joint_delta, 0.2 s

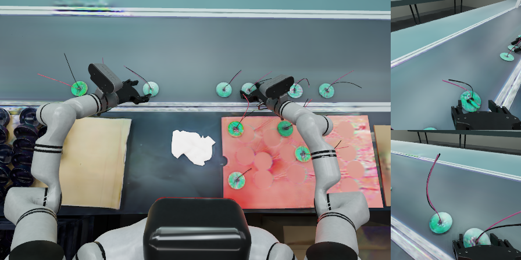R joints 22 101 -93 -68 -121 -47 144, 492 -231 15, 60 34 -72, 50 -87 0, 64. L joints -23 -104 85 78 120 64 -137, 464 171 59, 50 -49 -72, -70 -71 0, 63. Camera 149 0 863, 21 -3 -98, 1 -100 3

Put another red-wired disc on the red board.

R482483502450494475528501 L500500500500500500500501
